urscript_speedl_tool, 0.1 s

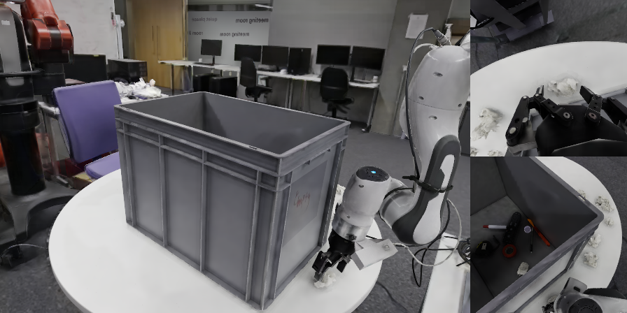R 293 626 695, -12 99 10, -85 -5 -52, 87. Camera 649, 2 37 93, 100 -5 0

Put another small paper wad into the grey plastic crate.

speedl(in_tool([0.000, 0.000, 0.000, 0.00, 0.00, 0.00]), a=5)
rq_move(116)
